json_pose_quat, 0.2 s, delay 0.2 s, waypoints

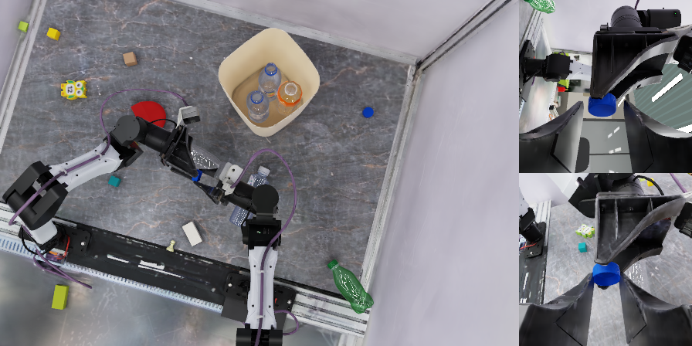R 267 -82 236, 18 98 -7, 97 -19 -17, 29. L 274 -67 231, -18 -98 5, 17 2 99, 46. Camera 245 -237 1382, 6 2 -100, 27 -96 0
{"right": {"position": [0.267, -0.082, 0.236], "rotation": [0.477, -0.600, -0.420, -0.485], "gripper": 0.029}, "left": {"position": [0.274, -0.067, 0.231], "rotation": [0.714, 0.689, -0.007, -0.126], "gripper": 0.046}}

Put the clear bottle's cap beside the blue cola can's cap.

{"right": {"position": [0.265, -0.106, 0.240], "rotation": [0.478, -0.599, -0.418, -0.488], "gripper": 0.000}, "left": {"position": [0.276, -0.053, 0.231], "rotation": [0.716, 0.688, -0.005, -0.121]}}
